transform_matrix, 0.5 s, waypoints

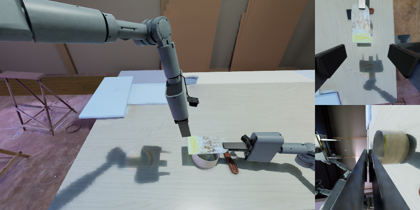R 630 -287 102, 13 98 -12, -1 -12 -99, 2. L 629 -95 245, -3 -28 -96, -99 12 0, 88. Base. Camera 302 -2 578, 80 1 -60, 0 -100 -2
right matrix: 0.991 -0.011 0.130 0.630 -0.130 -0.118 0.984 -0.287 0.004 -0.993 -0.118 0.102; gripper: 0.002
left matrix: -0.111 -0.993 -0.031 0.629 -0.954 0.115 -0.278 -0.095 0.279 -0.002 -0.960 0.245; gripper: 0.088
base: 0.000 0.000 0.000

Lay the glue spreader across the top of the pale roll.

right matrix: 0.991 -0.011 0.133 0.629 -0.134 -0.116 0.984 -0.290 0.004 -0.993 -0.117 0.085; gripper: 0.000
